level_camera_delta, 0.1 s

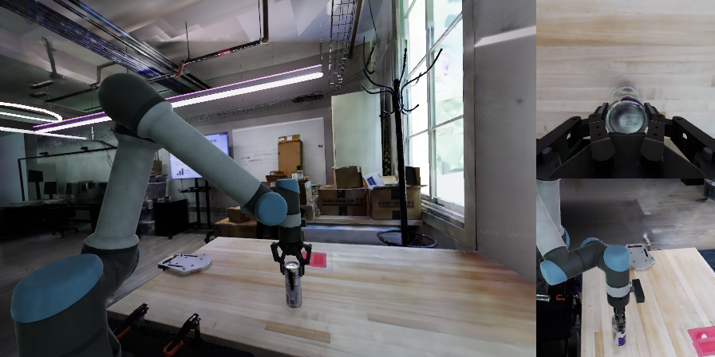R 60 336 607, 0 100 0, 95 0 -30, 50. Camera 473, 0 4 100, 100 6 0

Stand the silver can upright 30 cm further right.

R499510500500500500460
